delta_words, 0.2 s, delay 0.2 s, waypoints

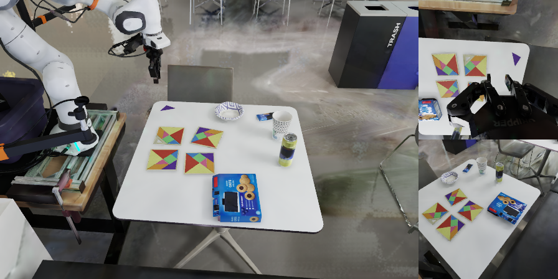R -232 665 1188, 0 100 0, 6 0 100, 39. Camera 920, 0 65 76, 100 0 0

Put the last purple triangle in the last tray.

R left 1 down 1 away 1 cw 1 open 3
